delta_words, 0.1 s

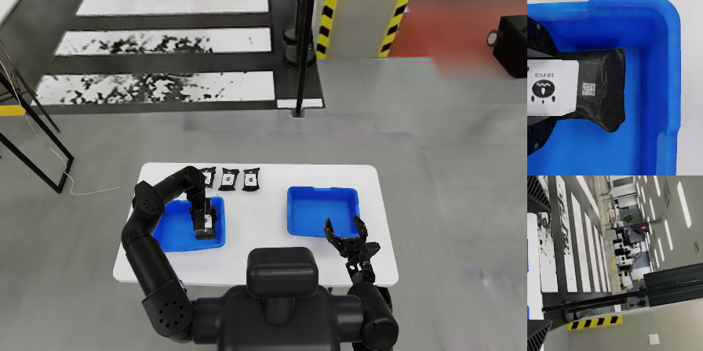R 282 1077 527, -18 0 98, 97 18 18, 104. L -257 1278 593, -1 100 -1, -100 -1 -9, 58. Camera 1334, 0 84 55, 100 0 0

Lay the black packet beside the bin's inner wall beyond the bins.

L right 5 up 47 away 12 tipaway 1 close 41
